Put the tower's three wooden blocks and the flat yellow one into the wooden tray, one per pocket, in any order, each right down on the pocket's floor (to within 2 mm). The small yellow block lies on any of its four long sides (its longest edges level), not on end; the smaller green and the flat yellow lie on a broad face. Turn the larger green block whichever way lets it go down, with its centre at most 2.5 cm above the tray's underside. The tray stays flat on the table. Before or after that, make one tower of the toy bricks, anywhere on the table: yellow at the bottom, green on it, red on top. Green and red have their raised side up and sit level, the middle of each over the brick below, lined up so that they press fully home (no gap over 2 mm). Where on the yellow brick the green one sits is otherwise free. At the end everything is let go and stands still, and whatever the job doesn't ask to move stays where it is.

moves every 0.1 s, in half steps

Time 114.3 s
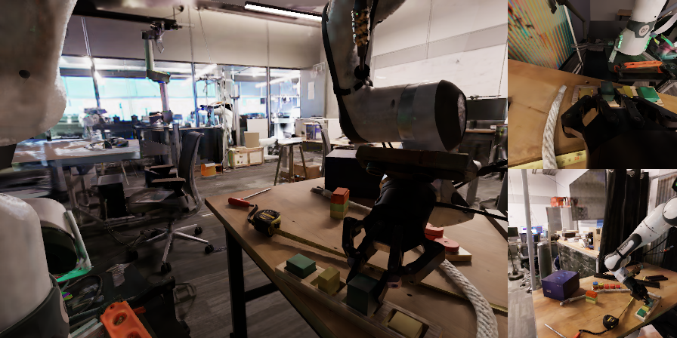C512 R537560323438554443432500574027e504444312

hold
hold
R498498499501500498514
R498498499501500498513
R498498499501500498513
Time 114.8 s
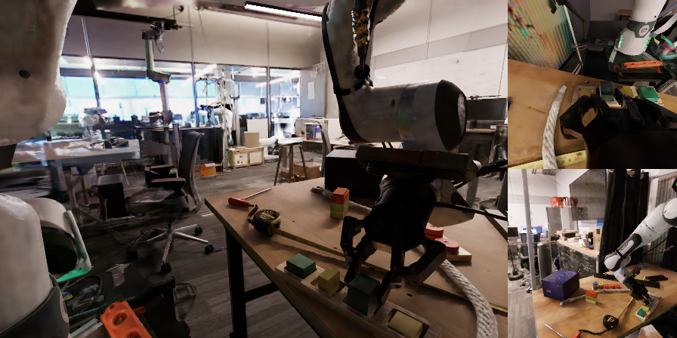C512 R537560323438554443432500574037e504444312

R498498499501500498506
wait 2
R500488500
R501480502
R505450506
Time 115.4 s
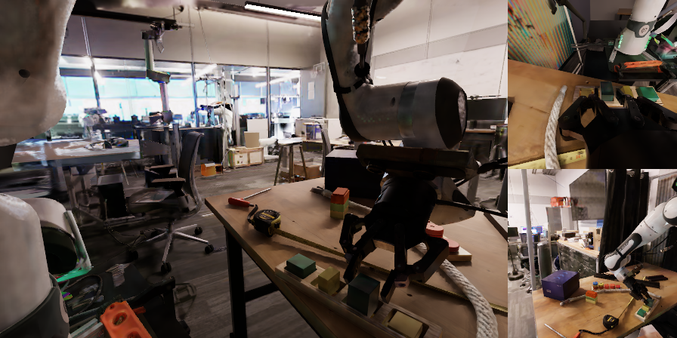C512 R537559323439555443432501574040e503443312

R507422510
R508398515
R509386519
R505406518503500505500
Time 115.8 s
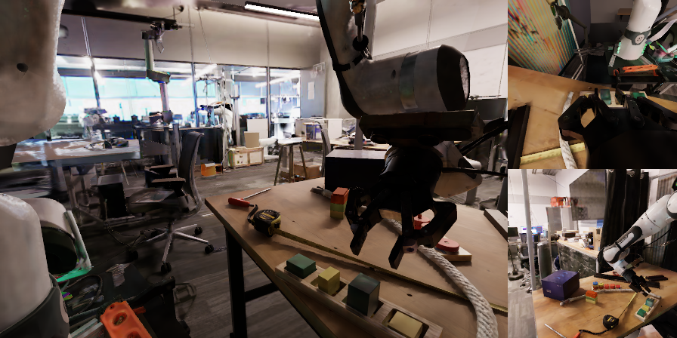C512 R539546324440556442432503574040e499439312

R502430515505500506500
R497462510504500507500
R496482507504500507500
R494492505504500509500
